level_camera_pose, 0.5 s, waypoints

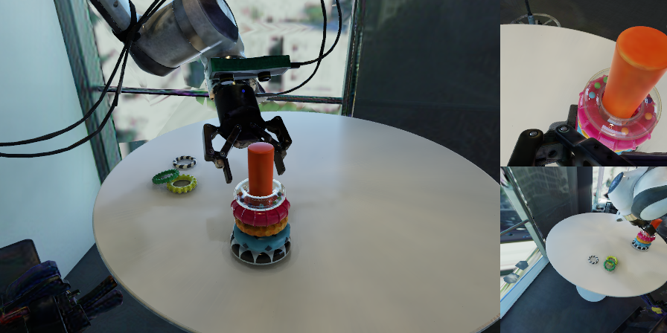R 10 289 491, 25 63 -74, -94 -2 -33, 88. Camera 414, 0 48 88, 100 0 0
R503572373525563426406498467088

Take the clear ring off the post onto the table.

R504576365525564428406500467088
